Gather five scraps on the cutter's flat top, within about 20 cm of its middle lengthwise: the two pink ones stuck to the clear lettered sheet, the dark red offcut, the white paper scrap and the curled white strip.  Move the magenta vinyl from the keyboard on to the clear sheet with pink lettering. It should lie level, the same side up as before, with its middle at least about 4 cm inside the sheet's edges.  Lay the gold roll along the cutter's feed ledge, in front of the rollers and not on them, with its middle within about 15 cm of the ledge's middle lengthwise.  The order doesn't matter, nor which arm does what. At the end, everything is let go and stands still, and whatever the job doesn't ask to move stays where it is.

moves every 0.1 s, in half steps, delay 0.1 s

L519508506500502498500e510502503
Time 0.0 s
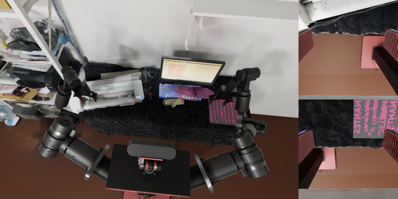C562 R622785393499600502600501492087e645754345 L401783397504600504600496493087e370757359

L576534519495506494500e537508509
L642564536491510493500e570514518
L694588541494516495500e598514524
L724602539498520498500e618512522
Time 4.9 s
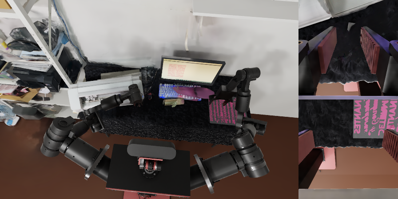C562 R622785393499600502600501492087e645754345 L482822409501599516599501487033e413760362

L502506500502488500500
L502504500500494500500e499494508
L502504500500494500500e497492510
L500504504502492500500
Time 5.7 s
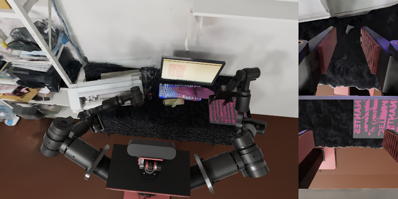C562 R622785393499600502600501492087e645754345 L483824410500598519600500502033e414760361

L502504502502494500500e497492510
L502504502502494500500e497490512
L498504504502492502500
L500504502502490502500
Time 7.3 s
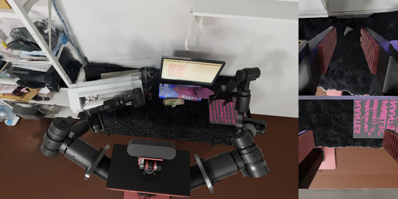C562 R622785393499600502600501492087e645754345 L483826410498598520599500512033e415759362

L498506502
L500504502
L500504500
L500506500
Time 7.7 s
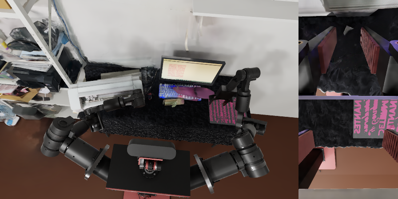C562 R622785393499600502600501492087e645754345 L483828410497598521599500513033e414759363

L500506502
L500504500
hold
L500504500e495494508
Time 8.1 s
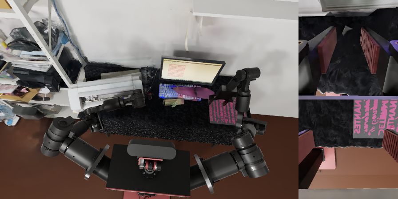C562 R622785393499600502600501492087e645754345 L484828410498598521599500513033e414759363

L500506500e495492508
L498506502
L500504502
L500504500
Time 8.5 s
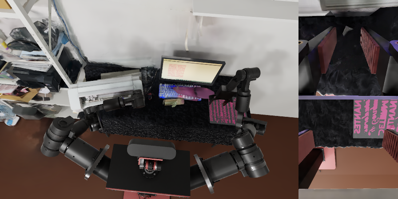C562 R622785393499600502600501492087e645754345 L483829410497598521599500512033e413758364

L500504500
L500506502
L500506500
L500504500
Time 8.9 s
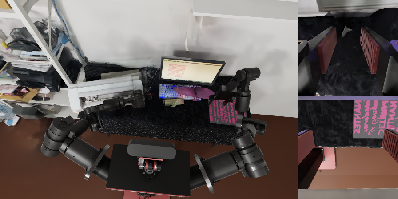C562 R622785393499600502600501492087e645754345 L484830410498598521599500513033e413758364

L500506500
L498506500
L498506500
L500506500
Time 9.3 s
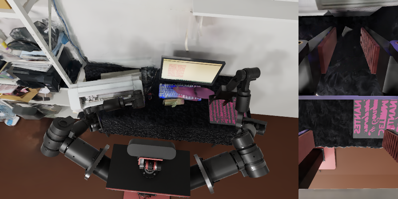C562 R622785393499600502600501492087e645754345 L484831410498598521599500513033e413758363

L500504500e497494506
L500504500e497494508
L498506502
L500506502
